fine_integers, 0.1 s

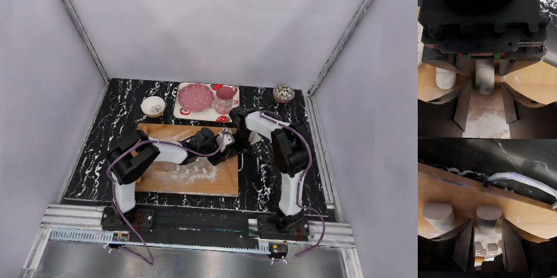R 304 -88 31, -8 12 -99, -91 -42 2, 45. L 288 -62 39, 33 -75 -57, -91 -41 0, 45. Camera -162 1 934, 51 0 -86, 4 -100 2
30362,-8820,3148,-25909,16564,1994,4462,28824,-6158,3888,20238,-13106,10514,4504

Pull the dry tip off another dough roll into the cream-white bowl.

30374,-8844,3148,-25903,16577,1996,4061,28844,-6171,3910,20237,-13104,10523,4069
